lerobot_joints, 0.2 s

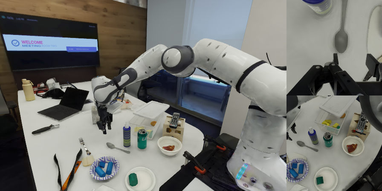R joints 9 67 17 -63 -20 120 -4, 687 245 130, -11 -5 -99, -51 86 1, 52. Camera -35 584 637, 71 -63 -33, -66 -75 2
{"j1.pos": 9.0, "j2.pos": 66.9, "j3.pos": 16.8, "j4.pos": -63.3, "j5.pos": -19.9, "j6.pos": 120.2, "j7.pos": -3.7, "grip.pos": 59}

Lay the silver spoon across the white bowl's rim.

{"j1.pos": 9.2, "j2.pos": 70.4, "j3.pos": 16.3, "j4.pos": -59.7, "j5.pos": -20.0, "j6.pos": 120.0, "j7.pos": -4.0, "grip.pos": 59}
